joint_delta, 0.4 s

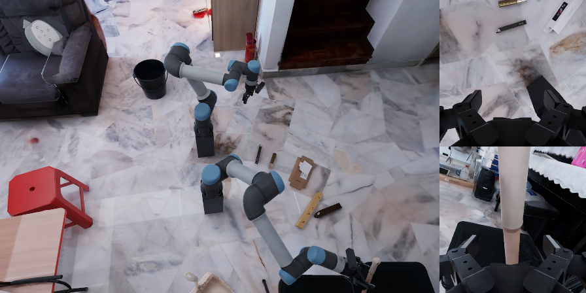R joints -243 -40 66 -187 -54 -33, 660 -923 612, 87 -42 -26, -32 -88 36, 85. L joints -204 -116 117 -89 -91 17, 325 247 602, -4 0 -100, -65 -76 3, 85. Camera -50 -978 1971, 8 53 -84, 99 -14 0

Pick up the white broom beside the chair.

R492499506488522498444
